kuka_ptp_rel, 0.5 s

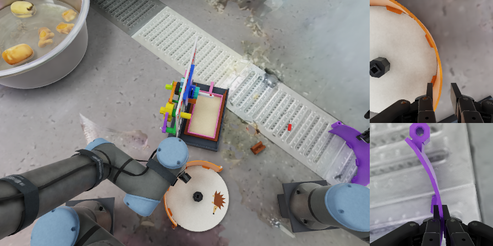R joints -125 -128 -105 -217 -90 111, 249 -719 83, 0 0 -100, 54 -84 0, 5. L joints -128 -91 -148 -31 90 -170, 160 85 146, 0 0 -100, 75 66 0, 24. Camera 43 84 973, 34 -6 -94, -8 -100 3

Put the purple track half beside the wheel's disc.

R: PTP_REL {A1 -0.02, A2 2.70, A3 0.28, A4 -2.98, A5 -0.01, A6 -0.02}
R: GRIP(0.0)
L: GRIP(23.1)
